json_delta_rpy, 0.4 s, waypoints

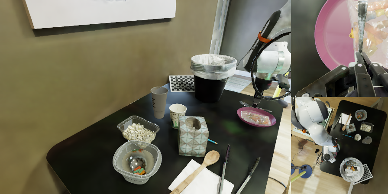R 318 -377 76, 0 -2 -100, -19 98 -2, 5. Camera 186 594 553, 64 -61 -46, -70 -72 -3

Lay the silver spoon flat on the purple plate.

{"arm": {"position": {"x": -0.8, "y": -17.7, "z": 3.8}, "rotation": {"roll": 0.9, "pitch": 0.6, "yaw": 4.1}, "grip": 0.00}}
